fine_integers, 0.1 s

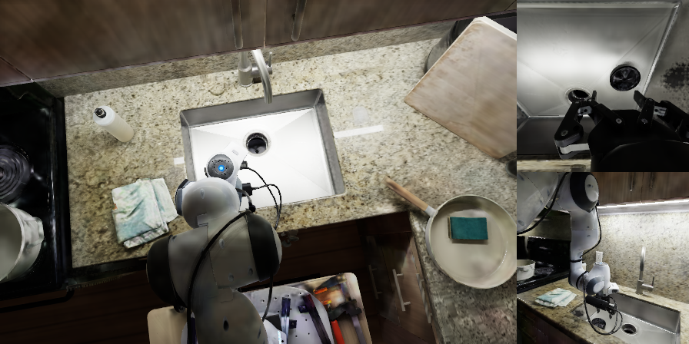R 559 -4 -60, 21 -1 -98, 2 100 0, 83. Camera 276 -63 1115, 21 -4 -98, -18 -98 0
55904,-441,-6024,254,29330,-52,8302

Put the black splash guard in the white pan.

56053,-369,-7222,264,29313,-58,4297
